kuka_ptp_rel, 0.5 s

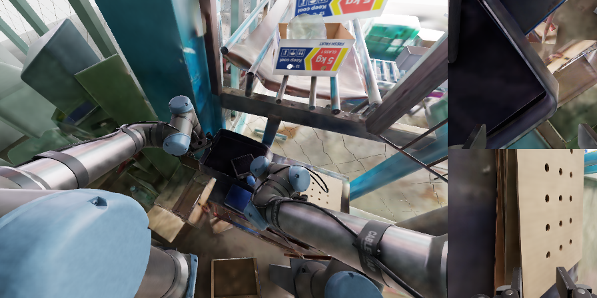R joints -40 -96 -135 -83 77 76, 270 -291 55, -24 -68 -69, -24 -65 72, 38. L joints -88 -97 -118 -53 85 149, 482 166 125, 0 -9 -100, -54 84 -8, 88. Camera 69 3 778, 56 7 -83, 8 -100 -4

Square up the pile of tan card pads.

R: PTP_REL {A1 -1.75, A2 11.48, A3 -0.98, A4 -3.80, A5 -0.75, A6 -11.43}
R: GRIP(43.5)
L: PTP_REL {A1 -15.84, A2 -6.09, A3 9.56, A4 -3.74, A5 2.13, A6 -17.06}
L: GRIP(87.4)
